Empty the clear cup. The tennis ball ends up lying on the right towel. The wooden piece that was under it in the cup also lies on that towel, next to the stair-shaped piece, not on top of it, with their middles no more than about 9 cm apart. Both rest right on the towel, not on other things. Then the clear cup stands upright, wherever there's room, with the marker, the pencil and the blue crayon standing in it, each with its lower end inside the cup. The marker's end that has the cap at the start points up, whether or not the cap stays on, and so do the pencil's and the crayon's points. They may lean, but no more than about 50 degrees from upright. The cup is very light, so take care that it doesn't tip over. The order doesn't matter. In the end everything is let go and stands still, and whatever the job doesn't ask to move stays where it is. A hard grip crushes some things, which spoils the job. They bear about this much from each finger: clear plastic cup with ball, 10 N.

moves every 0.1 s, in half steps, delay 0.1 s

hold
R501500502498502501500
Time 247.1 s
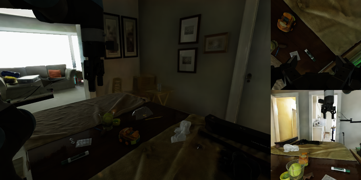C515 R466531370498600498497498400085

R502498506495506504500
R505498509492510506500
R504498512491512508500
R507500515486514508500
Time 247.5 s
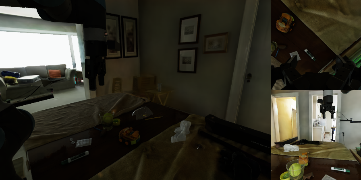C515 R466530371496600495492495400085

R508500519485516510500
R510500522482518509500
R511500527479518509500
R512502531475520507500
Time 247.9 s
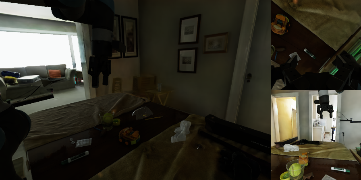C515 R468530374489599487483485403085

R514506537471522505500
R515508542470522504500
R515510547466522502500
R513514554463522499500
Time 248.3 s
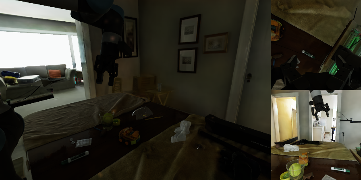C515 R471530381484594471470468410085

R513518561462522494500
R513522567461520490500
R511526571460518486500
R506530577458514483500
